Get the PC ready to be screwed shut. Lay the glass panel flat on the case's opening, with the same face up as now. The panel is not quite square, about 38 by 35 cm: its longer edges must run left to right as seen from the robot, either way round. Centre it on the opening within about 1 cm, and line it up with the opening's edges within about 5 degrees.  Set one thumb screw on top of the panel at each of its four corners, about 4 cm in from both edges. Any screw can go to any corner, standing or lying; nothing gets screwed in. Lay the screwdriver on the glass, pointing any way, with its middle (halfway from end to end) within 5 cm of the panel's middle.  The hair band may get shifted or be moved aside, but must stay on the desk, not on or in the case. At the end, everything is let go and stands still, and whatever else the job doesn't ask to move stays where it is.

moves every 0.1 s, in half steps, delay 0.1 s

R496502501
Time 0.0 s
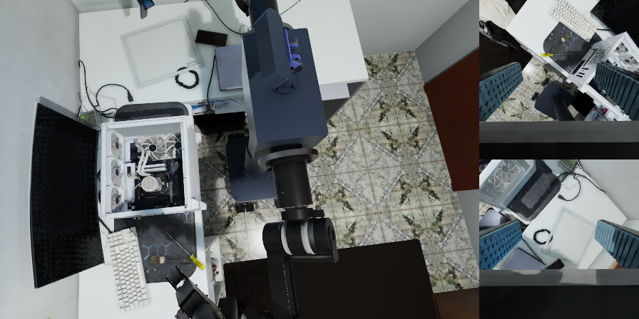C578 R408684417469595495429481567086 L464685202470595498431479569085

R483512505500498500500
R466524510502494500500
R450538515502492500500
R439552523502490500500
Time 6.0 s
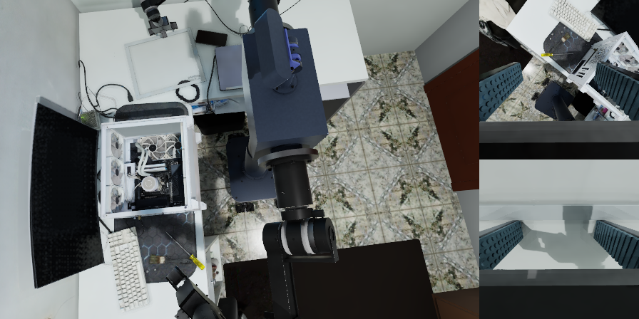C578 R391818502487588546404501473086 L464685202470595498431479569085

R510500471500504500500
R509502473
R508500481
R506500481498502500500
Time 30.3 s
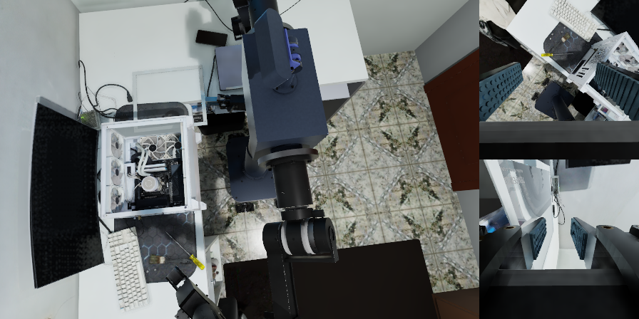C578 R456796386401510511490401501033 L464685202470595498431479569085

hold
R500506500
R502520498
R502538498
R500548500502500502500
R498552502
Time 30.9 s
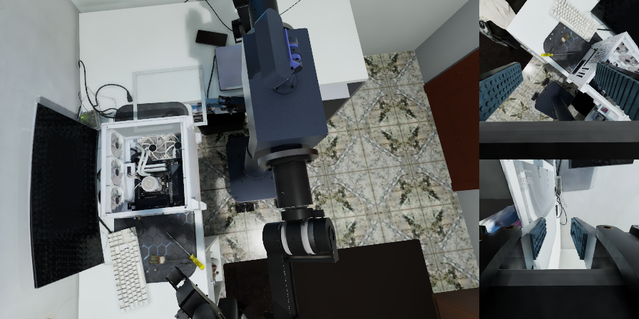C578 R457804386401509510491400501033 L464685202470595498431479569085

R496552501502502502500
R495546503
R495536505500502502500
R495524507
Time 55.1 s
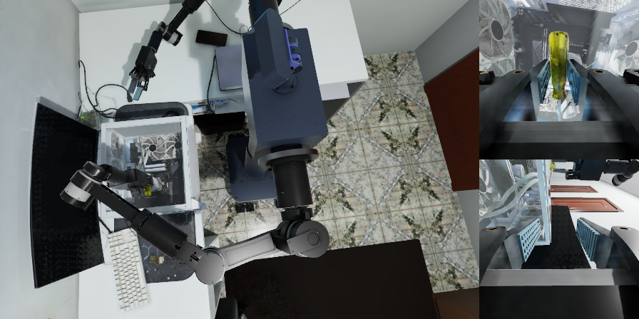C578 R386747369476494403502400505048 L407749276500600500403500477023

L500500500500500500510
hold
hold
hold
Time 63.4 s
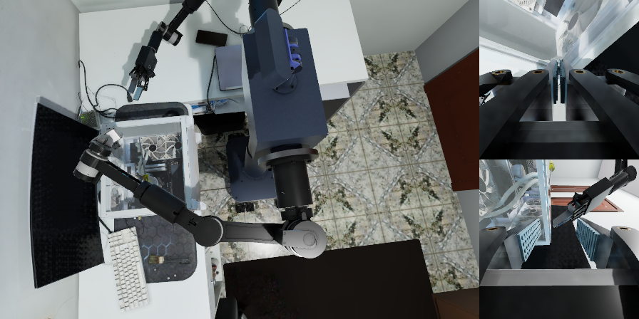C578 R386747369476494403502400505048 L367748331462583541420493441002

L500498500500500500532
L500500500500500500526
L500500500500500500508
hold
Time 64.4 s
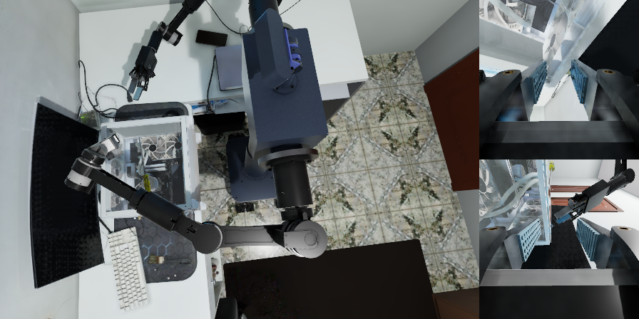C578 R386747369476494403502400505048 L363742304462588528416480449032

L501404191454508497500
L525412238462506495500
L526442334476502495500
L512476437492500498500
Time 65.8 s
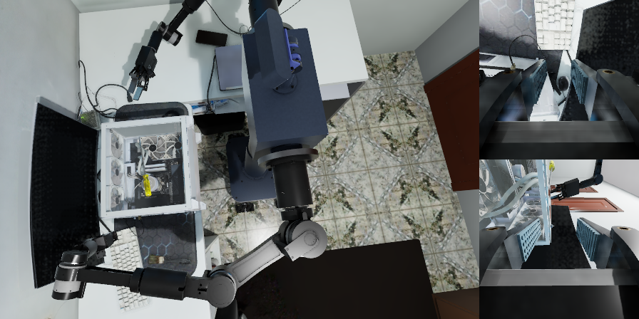C578 R386747369476494403502400505048 L373771216475597503407477472032

L642732314487510481500
L633676351489510484500
L592602406494504489500
L535536466
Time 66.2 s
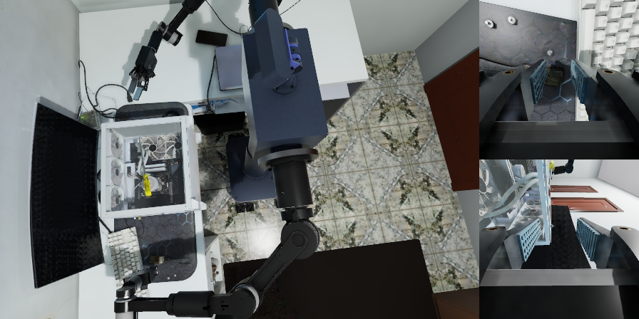C578 R386747369476494403502400505048 L399809184487599497403487480032

L505506495
hold
hold
hold
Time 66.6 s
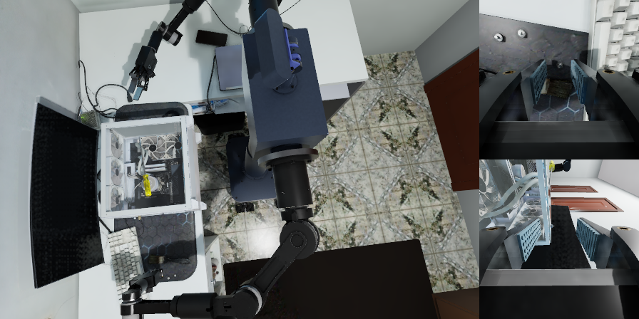C578 R386747369476494403502400505048 L400810184487599497403487480032

hold
L496516501
L489548506
L490554508
L497528507
L500506502
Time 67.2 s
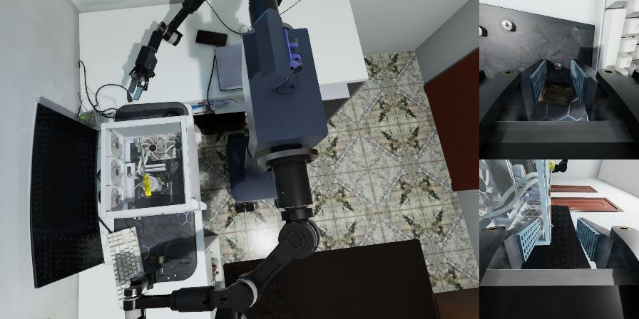C578 R386747369476494403502400505048 L398818185487599497403487480032

hold
hold
hold
L500500500500500500468
L500500500500500500468
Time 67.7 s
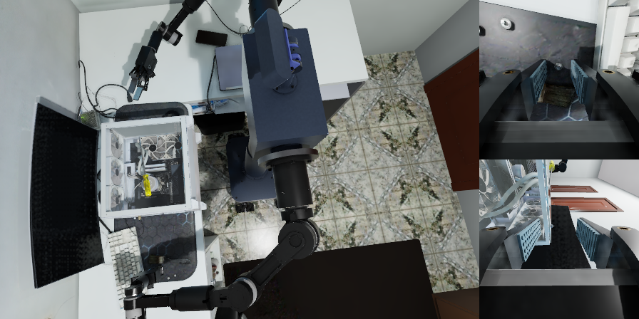C578 R386747369476494403502400505048 L398818185487599497403487480021

L500500500500500500479
hold
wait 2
L486482511500502502498
L450432545503506505498
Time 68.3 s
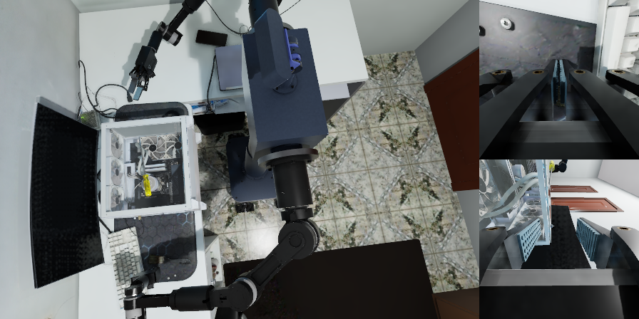C578 R386747369476494403502400505048 L397816185486599497403486481002

L414370583505510505498
L397318612505514507498
L402282626504518509498
L423272624502518509498
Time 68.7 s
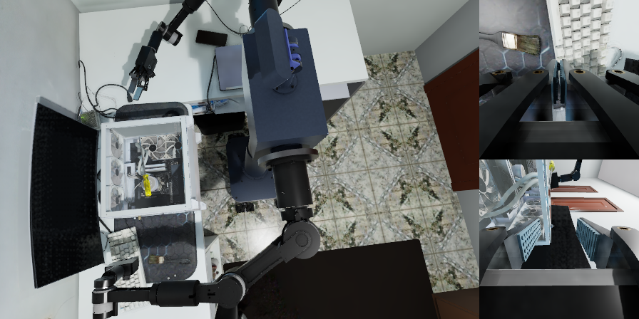C578 R386747369476494403502400505048 L377780208482598502402482491002

L450288608498518508498
L473330586497514506498
L490398549500508502498
L498462520
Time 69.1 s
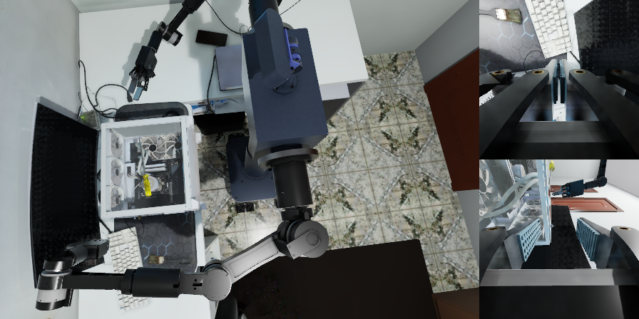C578 R386747369476494403502400505048 L370744227478598504402478501002

L499494504
hold
hold
hold
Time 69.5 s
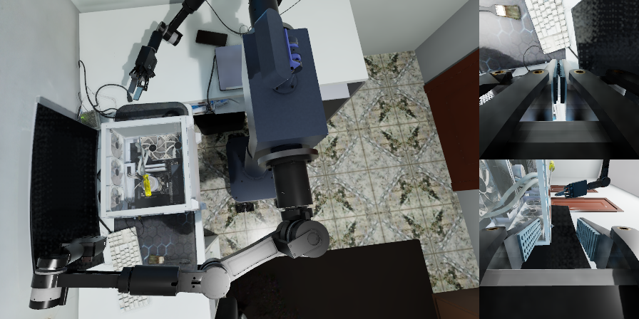C578 R386747369476494403502400505048 L370743227478598504402478501002

hold
L500508561496512501498
L505526682493536505498
L515530707493540505498
L514516605495520503498
L503504517
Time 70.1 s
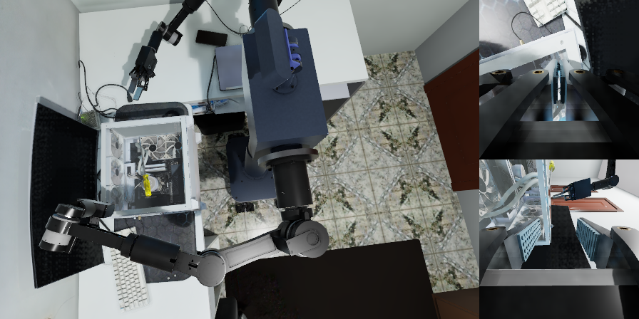C578 R386747369476494403502400505048 L373748258477597504406476523002

hold
hold
hold
L500500500500500500532
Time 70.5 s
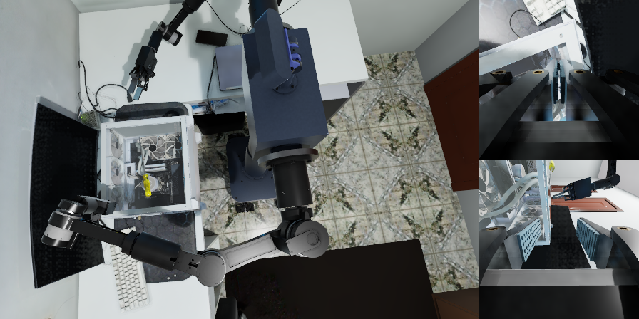C578 R386747369476494403502400505048 L373748258476597504406476522002

L500500500502500500532
L500498500500500500526
L500500498500500500508
L500500502
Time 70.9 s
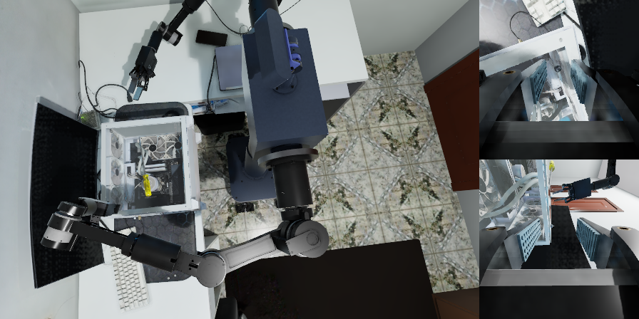C578 R386747369476494403502400505048 L372748257476597504405476522032

hold
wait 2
L508496467501488496500
L524488409502468488500
L528486399502466488500
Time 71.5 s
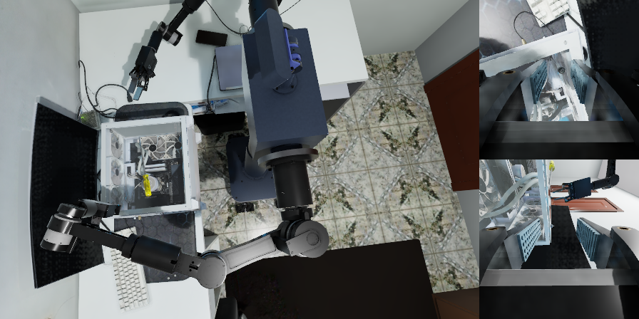C578 R386747369476494403502400505048 L375747249480598503403480511032

L514492452501484494500
L502498490
hold
hold
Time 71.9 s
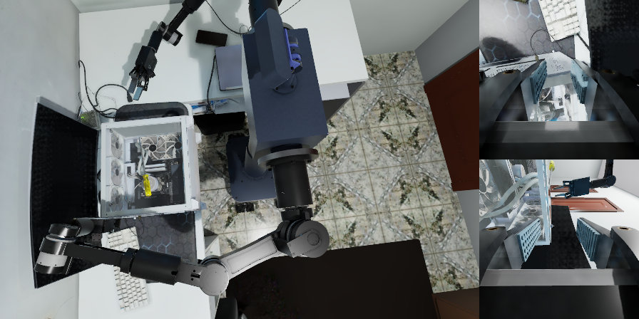C578 R386747369476494403502400505048 L376746242482598502402482503032

hold
L501506494502496500500
L504524480504486499500
L506546458507472495500
L512566439509460494500
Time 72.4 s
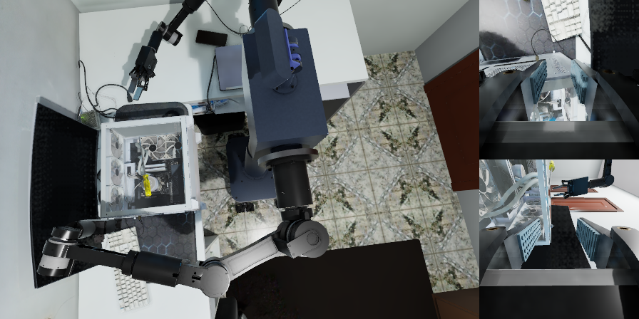C578 R386747369476494403502400505048 L377751238483599503402484492032

L522584421510450492500
L531600404510440490500
L540610398510434490500
L552614388508432489500
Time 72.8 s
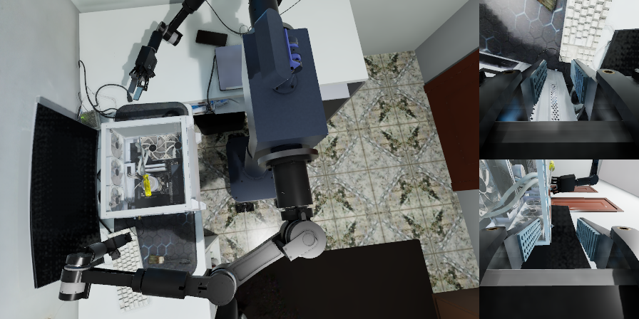C578 R386747369476494403502400505048 L383772218488599504415492448032

L566616382504432489500
L574612384502432488500
L579602387502434488500
L580592393500438490500
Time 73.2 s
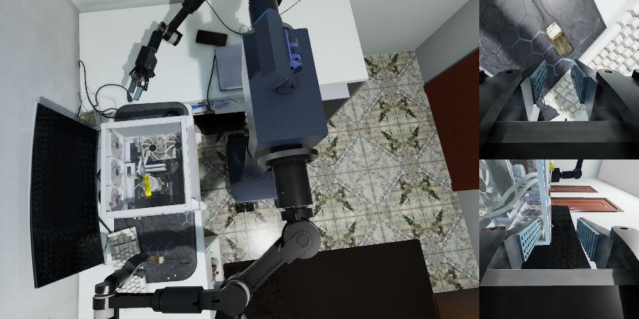C578 R386747369476494403502400505048 L398795195495600503452500412032

L578578405498446491500
L568562422497458493500
L552544441499468496500
L531526465498482498500
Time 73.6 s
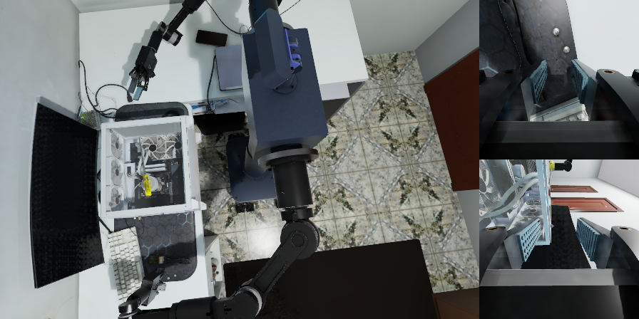C578 R386747369476494403502400505048 L413809177500600501485501401032

L512510488498494498500
hold
hold
hold
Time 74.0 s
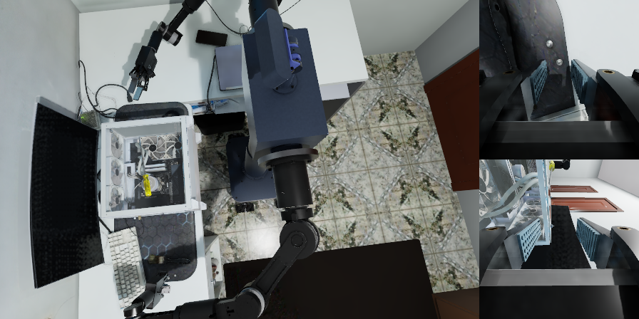C578 R386747369476494403502400505048 L414810176500600500488500401032

hold
L500518500
L500552498
L502560498
L504530503
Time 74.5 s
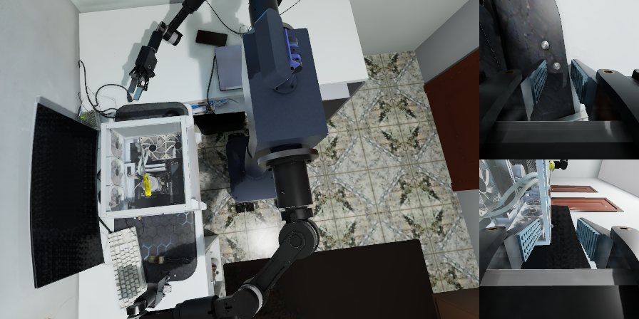C578 R386747369476494403502400505048 L415819175501600500488500401032

L502506502
hold
hold
hold
L500500500500500500468
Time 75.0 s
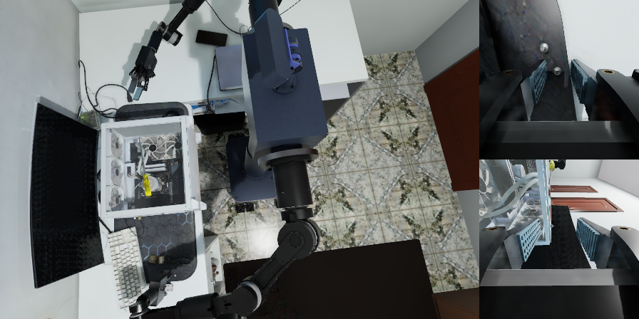C578 R386747369476494403502400505048 L415819175501600500488500401032

L500500500500500500468
L500500500500500500480
L500500500500500500491
L500500500500500500491
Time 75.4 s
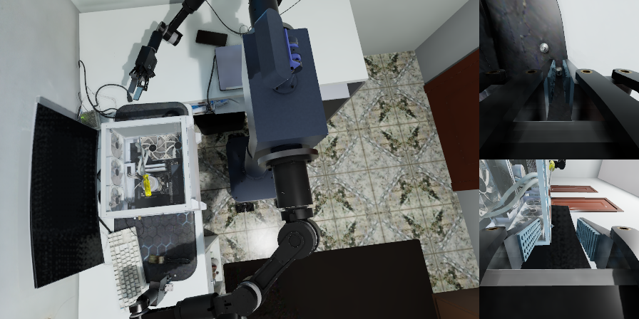C578 R386747369476494403502400505048 L415819175501600500488500401009

L500500500500500500491
L494492511502502500491
L484470542506508501491
L472442580510518502491
L466416614512526502491
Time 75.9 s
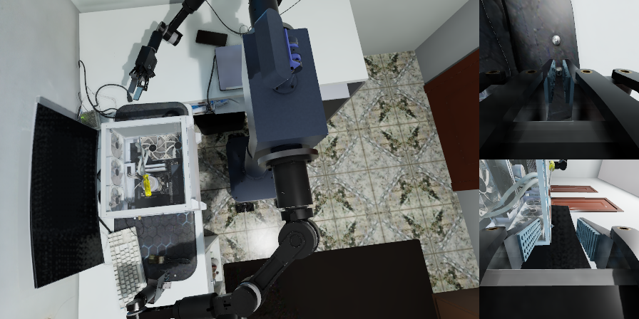C578 R386747369476494403502400505048 L411813185500600504481504402009

L467392636514532503491
L481372647512538502491
L502362647509542504491
L524358639506546503491
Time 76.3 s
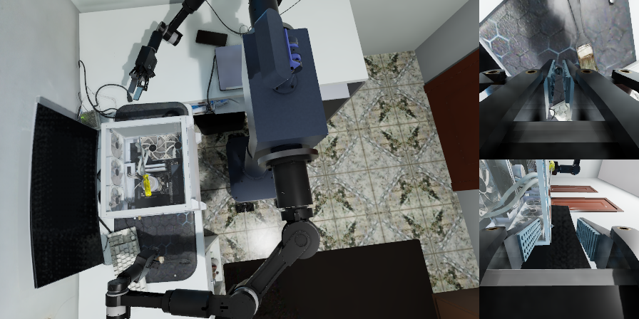C578 R386747369476494403502400505048 L408787216501599513454512412009

L545362623500546502491
L559372605496546501491
L568390581494544501491
L570408559492538500491
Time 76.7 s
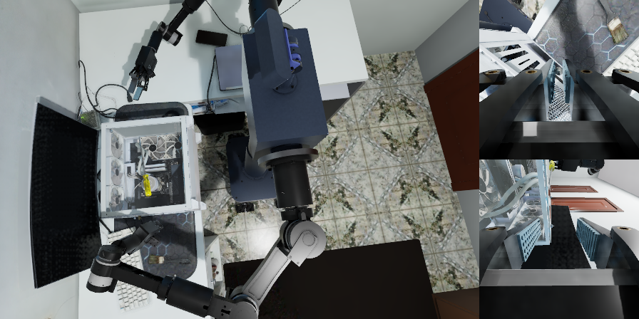C578 R386747369476494403502400505048 L420759239504599510427510433009

L564428539490530500491
L548450524491522502491
L528472512496512501491
L510490502
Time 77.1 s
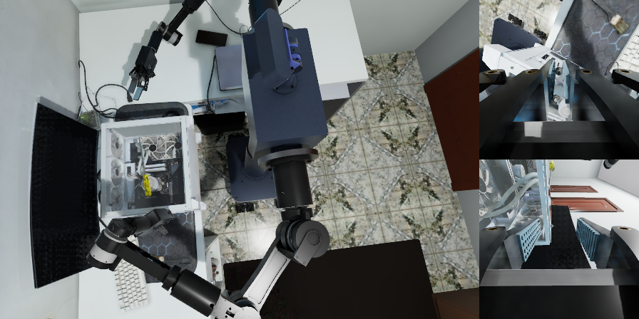C578 R386747369476494403502400505048 L431748245505600503416506446009

hold
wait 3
L513506539497516504491
L542518608494542509491
L552520618494544509491
